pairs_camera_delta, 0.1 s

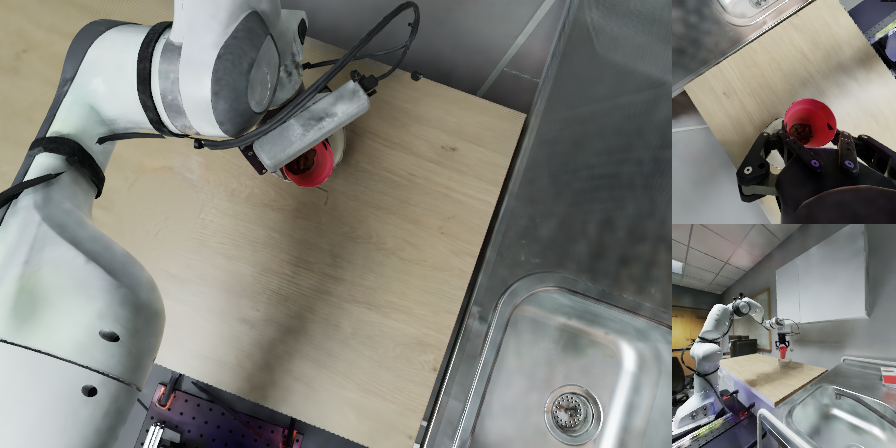R -46 -94 714, 19 42 89, -83 56 -9, 70. Camera 869, 0 -13 -99

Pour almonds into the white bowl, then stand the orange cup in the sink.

position x=-16 y=-24 z=+12 rotation rx=+11.1 ry=-7.7 rz=-2.0 grip=-40
